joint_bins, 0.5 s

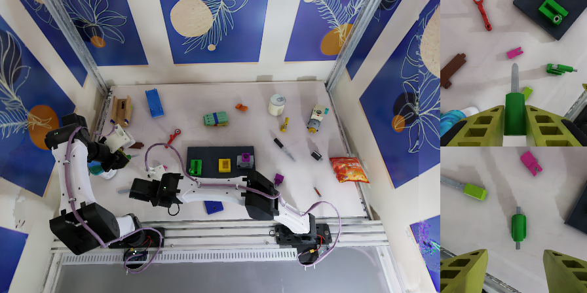R joints 82 130 118 -58 22 51, 143 200 108, 42 26 -87, 45 -89 -5, 50. L joints 23 72 74 -84 25 73, 227 324 210, 28 -34 -90, -78 -63 0, 16. Camera -169 -15 949, 51 1 -86, -2 -100 -2

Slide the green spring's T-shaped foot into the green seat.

128 129 129 128 129 129 135 128 128 128 128 128 128 0
